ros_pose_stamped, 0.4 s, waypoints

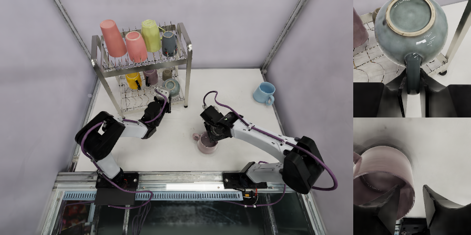R 199 -180 77, 38 -6 -92, 25 -96 16, 37. L 401 62 133, 94 -33 -11, -34 -94 -3, 14. Camera -125 2 848, 50 2 -87, 0 -100 -2
right_pose: {position: {x: 0.1992, y: -0.1803, z: 0.0767}, orientation: {x: 0.971, y: 0.139, z: 0.187, w: 0.055}}
right_gripper: {position: 0.0370}
left_pose: {position: {x: 0.4014, y: 0.0619, z: 0.1328}, orientation: {x: 0.732, y: -0.137, z: 0.659, w: 0.104}}
left_gripper: {position: 0.0145}

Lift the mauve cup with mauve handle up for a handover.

right_pose: {position: {x: 0.2024, y: -0.1795, z: 0.0773}, orientation: {x: 0.969, y: 0.147, z: 0.191, w: 0.054}}
right_gripper: {position: 0.0383}
left_pose: {position: {x: 0.4570, y: 0.0637, z: 0.1153}, orientation: {x: 0.802, y: -0.100, z: 0.585, w: 0.059}}
left_gripper: {position: 0.0000}
